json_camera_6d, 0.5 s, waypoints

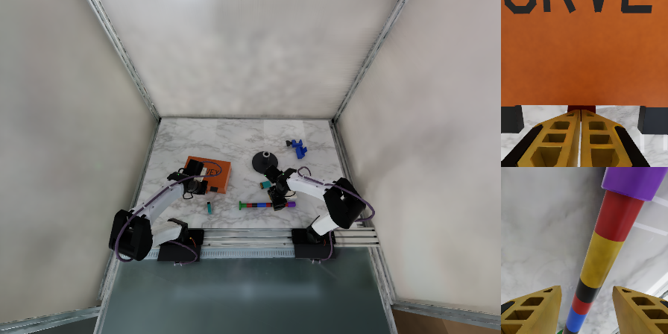R 114 180 979, -17 58 79, 29 80 -53, 46. L -247 107 969, 3 22 98, 99 15 -6, 0. Camera 969, 2 -50 -87
{"right": {"position": [0.114, 0.180, 0.979], "rotation": [0.940, -0.142, 0.309, 0.293, 0.799, -0.525], "gripper": 0.046}, "left": {"position": [-0.247, 0.107, 0.969], "rotation": [0.159, -0.965, 0.209, 0.987, 0.149, -0.061], "gripper": 0.000}}

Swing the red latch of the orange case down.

{"right": {"position": [0.114, 0.190, 0.993], "rotation": [0.944, -0.140, 0.300, 0.284, 0.808, -0.516], "gripper": 0.046}, "left": {"position": [-0.249, 0.128, 0.984], "rotation": [0.150, -0.969, 0.197, 0.988, 0.141, -0.060], "gripper": 0.000}}
